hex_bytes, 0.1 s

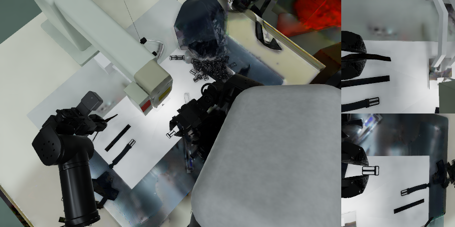R 13 829 137, -48 81 -33, -66 -9 75, 18. L -268 848 176, 24 94 24, 69 1 -72, 9. Camera 916, 0 97 24, 100 0 0

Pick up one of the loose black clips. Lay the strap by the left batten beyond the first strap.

800800800800800800FFF7DA80589D800800800FFF
